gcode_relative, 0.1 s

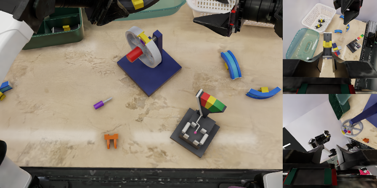R 387 -120 317, 39 87 -29, -46 -9 -88, 54. L 394 50 311, 32 -83 -46, -93 -36 -1, 30. Camera -2 -2 848, 33 1 -94, 1 -100 -1

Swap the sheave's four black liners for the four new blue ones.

T1 G91 G1 X0.0 Y0.0 Z0.0 A0.0 B0.0 C0.0 S54.0
T2 G91 G1 X11.7 Y2.0 Z-4.5 A-0.1 B-0.1 C1.7 S15.5
